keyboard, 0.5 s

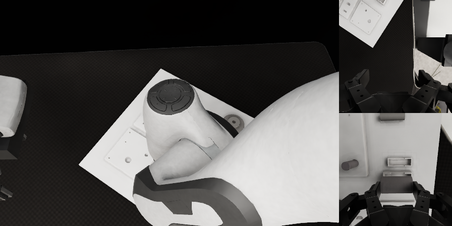R 4 695 240, 1 100 0, -55 0 -83, 55. L -243 449 167, 1 100 0, 2 0 -100, 85. Camera 771, 0 87 50, 100 0 0

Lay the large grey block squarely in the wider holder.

R> f5 x40
